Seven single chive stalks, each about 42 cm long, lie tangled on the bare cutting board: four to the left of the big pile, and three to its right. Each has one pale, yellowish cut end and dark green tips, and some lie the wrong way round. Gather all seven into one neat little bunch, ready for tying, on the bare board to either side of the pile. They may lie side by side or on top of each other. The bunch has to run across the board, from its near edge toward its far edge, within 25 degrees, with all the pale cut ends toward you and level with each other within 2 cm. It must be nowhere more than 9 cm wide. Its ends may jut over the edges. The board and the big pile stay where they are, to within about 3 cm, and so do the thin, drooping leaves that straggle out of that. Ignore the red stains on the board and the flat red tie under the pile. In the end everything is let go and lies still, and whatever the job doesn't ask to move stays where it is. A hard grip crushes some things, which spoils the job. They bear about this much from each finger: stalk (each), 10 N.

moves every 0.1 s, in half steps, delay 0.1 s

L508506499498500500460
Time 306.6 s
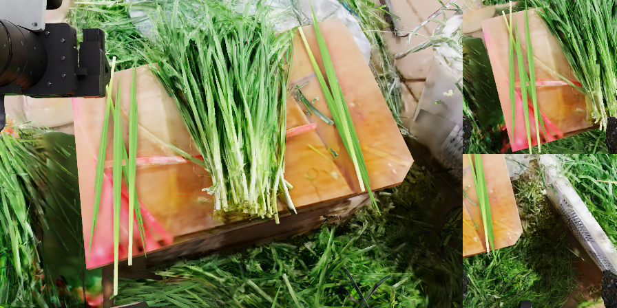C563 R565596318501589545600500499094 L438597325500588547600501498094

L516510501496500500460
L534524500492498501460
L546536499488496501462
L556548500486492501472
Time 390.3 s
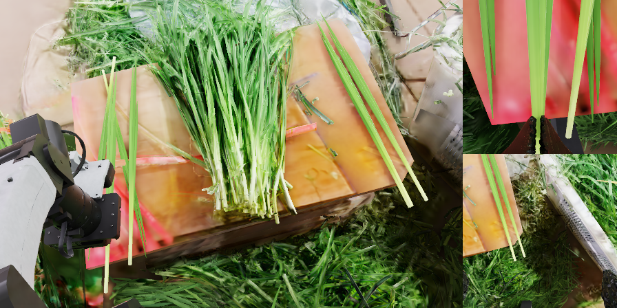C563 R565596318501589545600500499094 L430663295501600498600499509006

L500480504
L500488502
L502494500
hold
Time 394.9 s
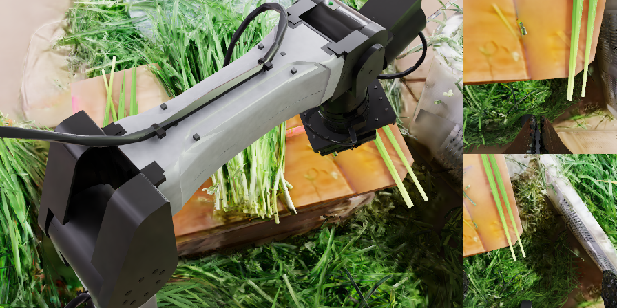C563 R565596318501589545600500499094 L527638322522597508594476525006

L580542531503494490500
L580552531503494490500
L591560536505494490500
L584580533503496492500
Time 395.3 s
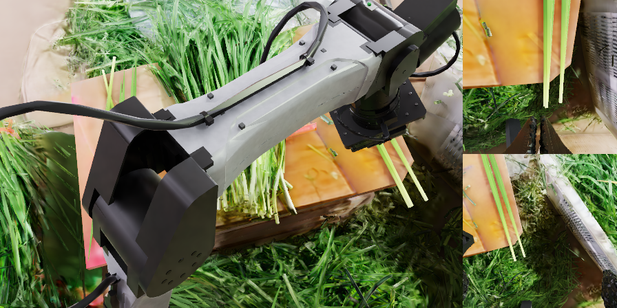C563 R565596318501589545600500499094 L536642324525596509593473527006

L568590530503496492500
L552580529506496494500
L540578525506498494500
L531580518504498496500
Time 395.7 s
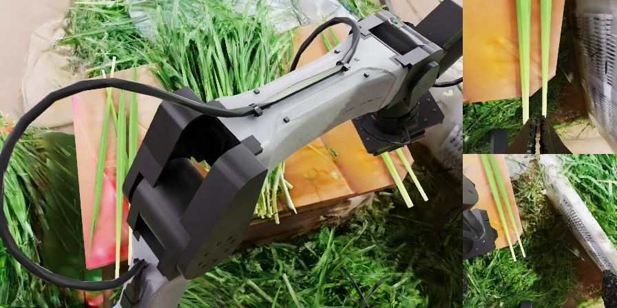C563 R565596318501589545600500499094 L543650327528595511591470528006

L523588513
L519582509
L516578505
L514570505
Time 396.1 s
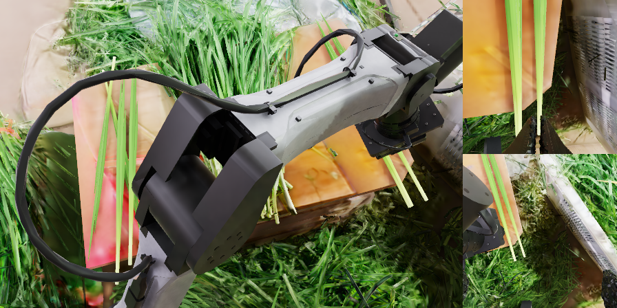C563 R565596318501589545600500499094 L545655328529595511591469528006

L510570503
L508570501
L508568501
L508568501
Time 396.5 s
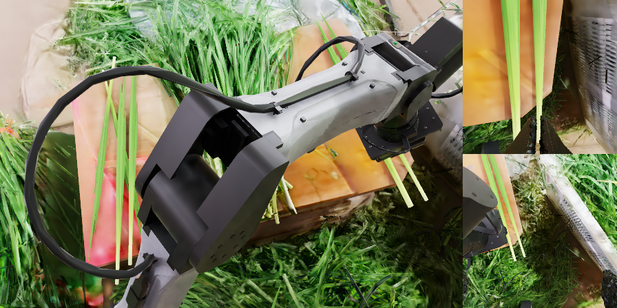C563 R565596318501589545600500499094 L546658329529595512591469528006

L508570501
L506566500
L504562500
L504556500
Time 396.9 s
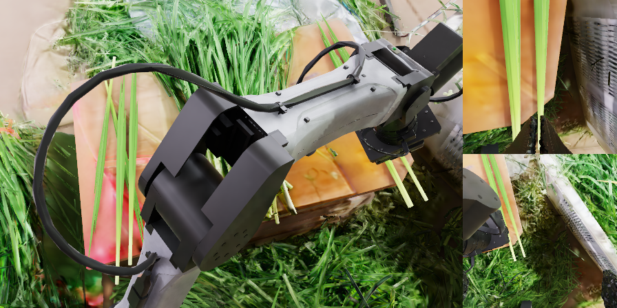C563 R565596318501589545600500499094 L546660329529595512591468528006

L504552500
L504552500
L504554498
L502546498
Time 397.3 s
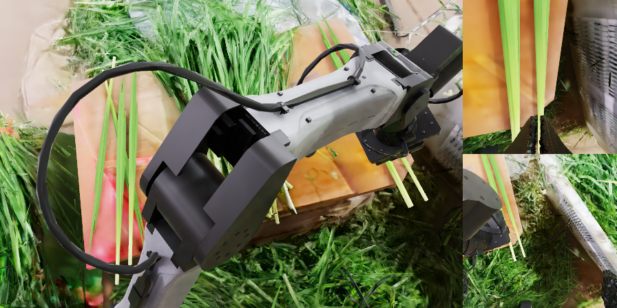C563 R565596318501589545600500499094 L546663329529595511591469528006

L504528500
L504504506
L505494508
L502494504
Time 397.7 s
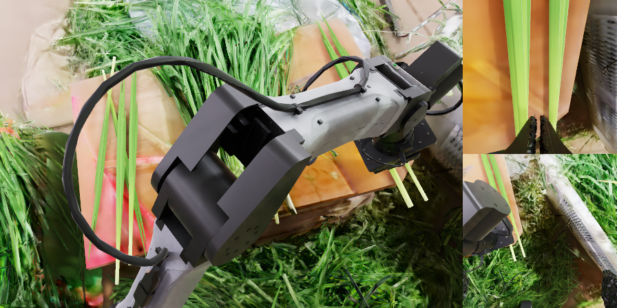C563 R565596318501589545600500499094 L546667328528595511591470528006

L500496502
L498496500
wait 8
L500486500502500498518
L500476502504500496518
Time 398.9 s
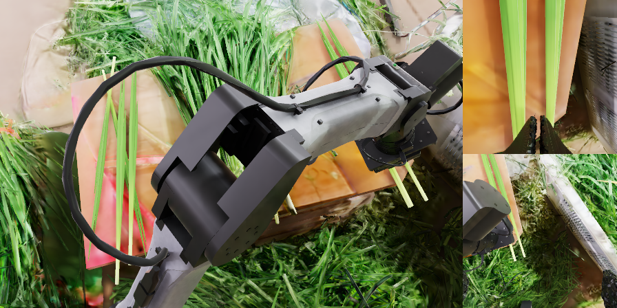C563 R565596318501589545600500499094 L546667329528595512591470528013

L498452500507500491509
L494426500509502487500
L470396494511502487500
L447374491513504485500
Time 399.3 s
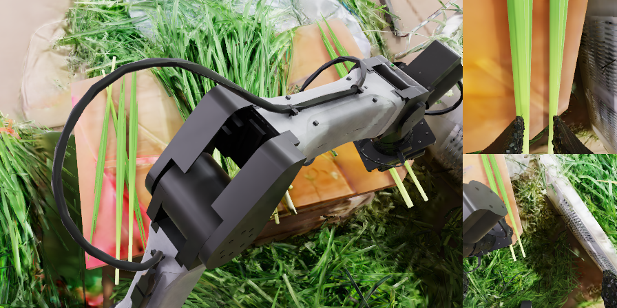C563 R565596318501589545600500499094 L545663328530594513590467527023

L427394483507506491500
L411424484502506500500
L404458478496508506500
L422482473493510509500
